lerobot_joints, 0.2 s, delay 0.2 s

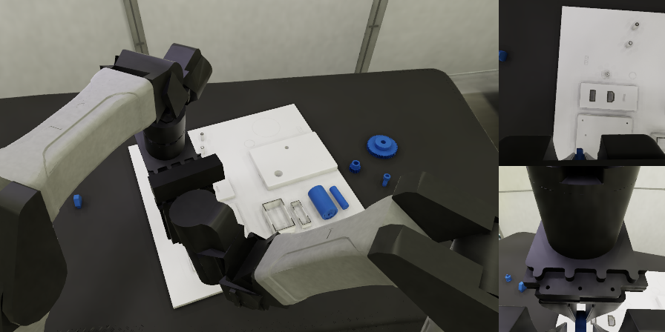R joints 53 94 41 40 36 8, 340 36 123, 95 27 -18, 27 -96 1, 29. L joints -32 115 108 -68 -15 -46, 358 41 131, 35 10 -93, 26 -96 0, 9. Camera -121 -5 711, 66 -10 -75, -16 -99 -1
{"right_j1.pos": 52.6, "right_j2.pos": 94.3, "right_j3.pos": 41.4, "right_j4.pos": 39.8, "right_j5.pos": 36.0, "right_j6.pos": 7.5, "right_grip.pos": 40, "left_j1.pos": -32.3, "left_j2.pos": 115.4, "left_j3.pos": 107.8, "left_j4.pos": -67.9, "left_j5.pos": -15.3, "left_j6.pos": -45.7, "left_grip.pos": 13}

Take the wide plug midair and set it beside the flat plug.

{"right_j1.pos": 54.3, "right_j2.pos": 91.3, "right_j3.pos": 39.2, "right_j4.pos": 38.8, "right_j5.pos": 38.0, "right_j6.pos": 8.0, "right_grip.pos": 38, "left_j1.pos": -32.3, "left_j2.pos": 115.4, "left_j3.pos": 107.8, "left_j4.pos": -68.0, "left_j5.pos": -15.3, "left_j6.pos": -45.7, "left_grip.pos": 0}
